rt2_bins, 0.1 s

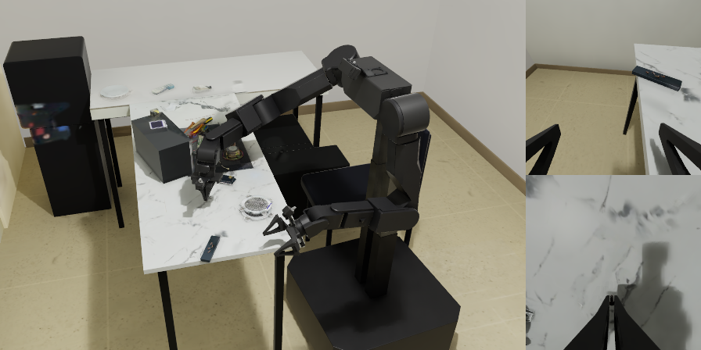R 579 -101 52, 13 15 -98, 86 -51 4, 5. L 449 233 75, 94 0 -35, 1 -100 2, 99. Camera 905 1429 1213, -28 -78 -56, -94 34 0

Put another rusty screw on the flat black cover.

0 129 134 128 130 127 122 255 128 128 128 128 128 128 3
